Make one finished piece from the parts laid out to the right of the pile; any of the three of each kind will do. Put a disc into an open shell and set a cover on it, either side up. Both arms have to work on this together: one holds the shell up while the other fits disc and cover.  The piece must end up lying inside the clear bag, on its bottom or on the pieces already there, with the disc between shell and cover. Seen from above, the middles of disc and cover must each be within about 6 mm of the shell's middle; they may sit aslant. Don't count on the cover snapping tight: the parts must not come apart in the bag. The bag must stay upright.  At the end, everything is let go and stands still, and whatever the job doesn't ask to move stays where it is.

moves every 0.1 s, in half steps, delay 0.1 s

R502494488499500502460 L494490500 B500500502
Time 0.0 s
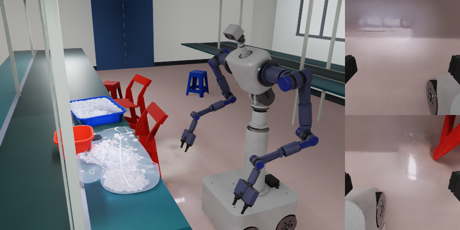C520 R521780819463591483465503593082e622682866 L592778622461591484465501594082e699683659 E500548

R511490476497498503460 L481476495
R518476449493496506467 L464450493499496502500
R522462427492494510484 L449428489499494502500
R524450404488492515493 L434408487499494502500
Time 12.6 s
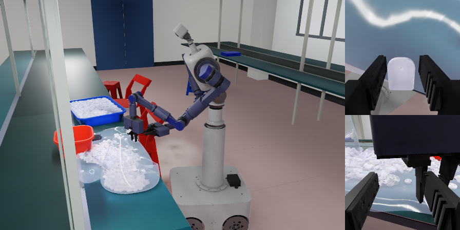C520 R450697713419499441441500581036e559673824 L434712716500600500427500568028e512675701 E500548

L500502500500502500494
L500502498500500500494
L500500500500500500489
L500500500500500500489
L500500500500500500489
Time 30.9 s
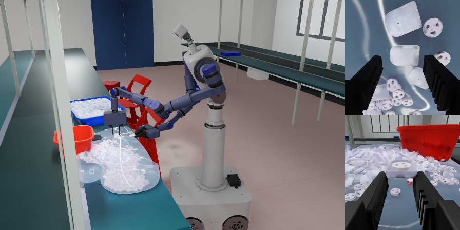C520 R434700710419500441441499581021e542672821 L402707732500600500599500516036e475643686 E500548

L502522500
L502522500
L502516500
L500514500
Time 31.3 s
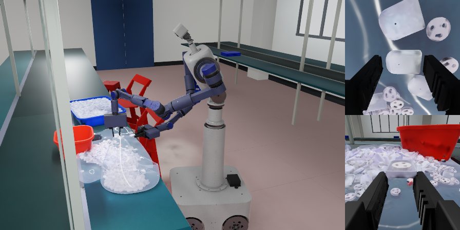C520 R434700710419500441441499581021e542672821 L402711732500600500599500516036e476644687 E500548

L500508500
hold
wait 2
L500502500502500500494
L500502500502500500494
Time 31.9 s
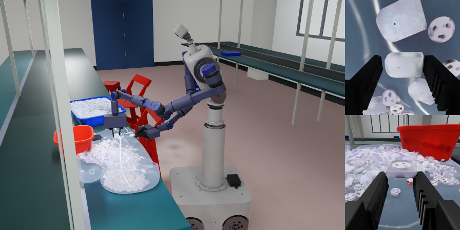C520 R434700710419500441441499581021e542672821 L402712732499600500599501516035e476644687 E500548

L500502500500500500489
L500502500500500500489
L500500502500500500489
L500500500500500500494
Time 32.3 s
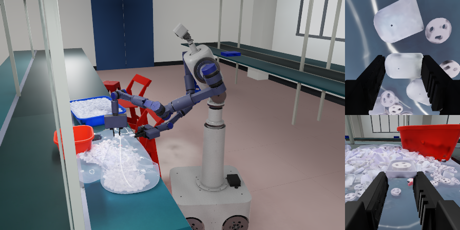C520 R434700710419500441441499581021e542672821 L403712733500600500599500516030e477645687 E500548

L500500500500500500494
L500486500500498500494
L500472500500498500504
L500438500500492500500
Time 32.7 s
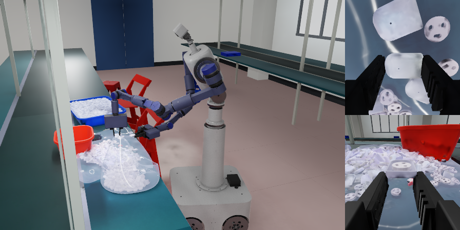C520 R434700710419500441441499581021e542672821 L403710732500600500599500517030e476644686 E500548

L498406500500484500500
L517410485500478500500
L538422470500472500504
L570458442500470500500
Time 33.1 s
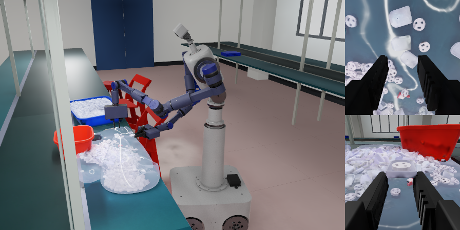C520 R434700710419500441441499581021e542672821 L405692731500600500595500530024e475642683 E500548

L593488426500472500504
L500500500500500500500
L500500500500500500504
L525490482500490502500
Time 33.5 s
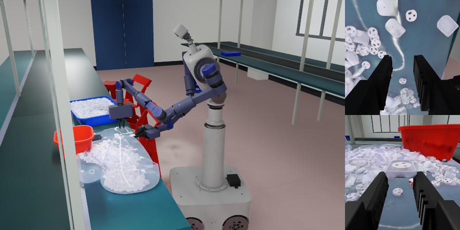C520 R434700710419500441441499581021e542672820 L414689723500600500591500542017e479649674 E500548

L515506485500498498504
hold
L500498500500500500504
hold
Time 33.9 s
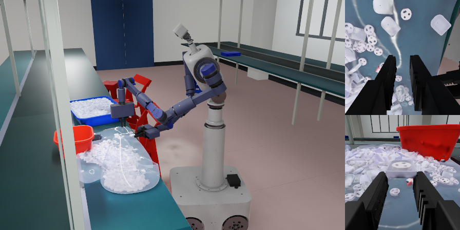C520 R433700710419500441441499581021e542672821 L416689722500600500590500543011e479651673 E500548

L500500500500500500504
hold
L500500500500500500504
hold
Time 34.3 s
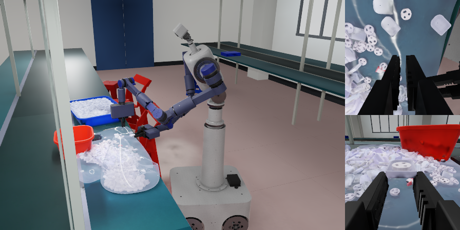C520 R433700710419500441441499581021e542672821 L416689722500600500590500543004e479651673 E500548

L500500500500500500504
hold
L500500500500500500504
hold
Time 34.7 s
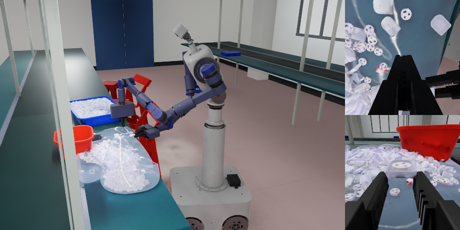C520 R433700710419500441441499581021e542672821 L416689722500600500590500543000e479650674 E500548

L490510507500500500536
L479518515500502500536
L456538529498506498525
L437554542498508498509
L450556537
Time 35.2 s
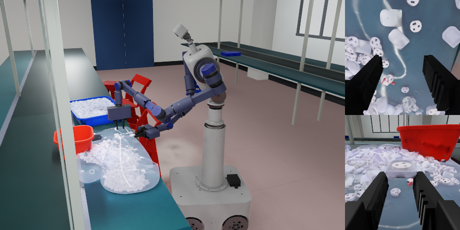C520 R434700710419500441441499581021e542672821 L409695726501600500591500541035e477647678 E500548

L469560522500502500500
L485546513
L498528504
L500514500
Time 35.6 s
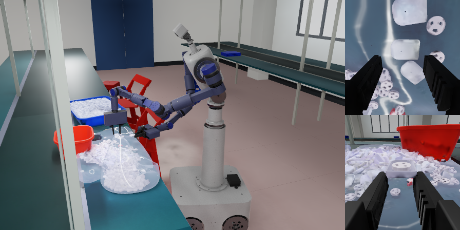C520 R433700710419500441441499581021e542672821 L403705731500600500592500539036e476644685 E500548

L500504502
hold
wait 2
L500510500
L500518502
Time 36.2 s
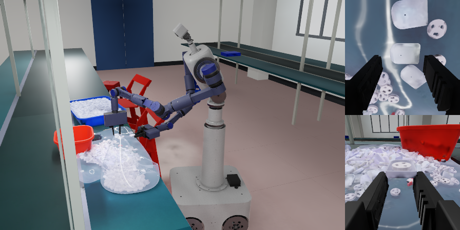C520 R433700710419500441441499581021e542672821 L403707731500600500592500539036e476644686 E500548

L502520502
L502520502
L502518500
L500514500
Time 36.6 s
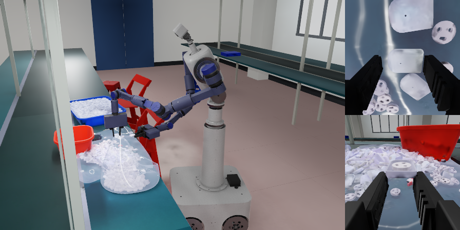C520 R433700710419500441441499581021e542672821 L403710731500600500592500539036e477645686 E500548

L500508500
hold
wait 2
L500502500500502500494
L500502500500502500494
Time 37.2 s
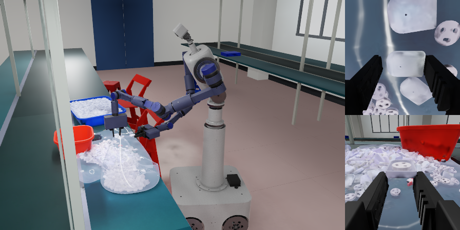C520 R433700710419500441441499581021e542672821 L403712731500600500592500539035e477646687 E500548

L500502500500500500489
L500500500500500500489
L502500500500500500489
L500502500500500500494
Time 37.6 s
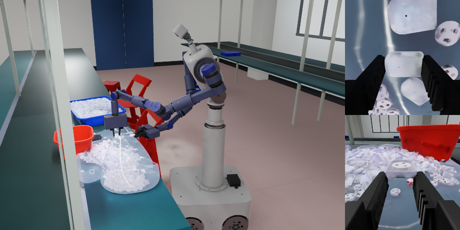C520 R433700710419500441441499581021e542672821 L403712731500600500592500538030e477646687 E500548

L500502500500500500494
L500486500500500500494
L500472500500500500504
L500438500500496500500
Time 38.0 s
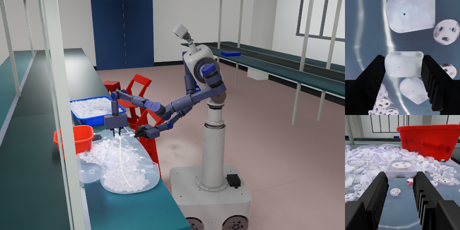C520 R433700710419500441441499581021e542672821 L403711731500600500592500538030e477645686 E500548

L500408500500492500500
L517410485500488500500
L536418472500486500500
L565454444500486500500
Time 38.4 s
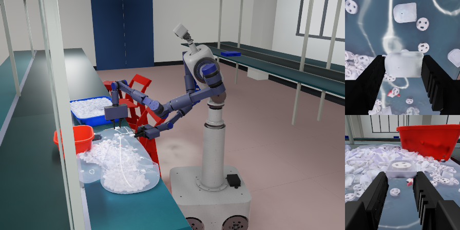C520 R433700710419500441441499581021e542672821 L406693730500600500589500545030e475644682 E500548

L590486427500486500500
L599502420500486500500
L594504425500488500500
L569512444500490500500
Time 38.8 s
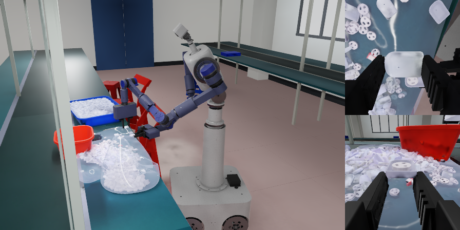C520 R433700710419500441441499581021e542672821 L424688716500600500584500554030e483655669 E500548

L548520461500492498500
L525520481
L506522494
L502514498e501498482
